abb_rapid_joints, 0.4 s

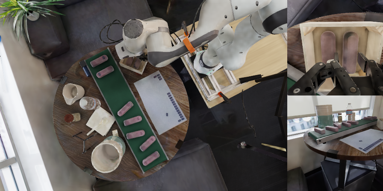R joints -5 -17 -16 -138 -6 122 -56, 418 -166 52, 0 -1 -100, -65 76 0, 39. Camera 510 96 963, -3 -7 -100, -89 45 0
MoveAbsJ [-4.6,-17.0,-16.1,-137.8,-6.0,121.5,-56.2], vmax, fine, tool0;
g_MoveTo 39.0;

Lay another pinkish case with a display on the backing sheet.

MoveAbsJ [-3.1,-18.3,-13.0,-131.4,-4.5,113.9,-50.2], vmax, fine, tool0;
g_MoveTo 37.9;
